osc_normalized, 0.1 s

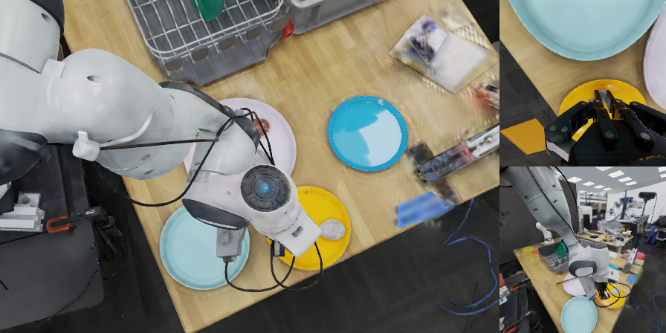R 546 -236 27, 11 -3 -99, 24 97 0, 15. Camera 440 -396 1073, 7 28 -96, 97 -25 0

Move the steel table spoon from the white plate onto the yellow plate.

[-0.001, -0.001, -0.002, 0.000, 0.000, 0.000, 0.90]
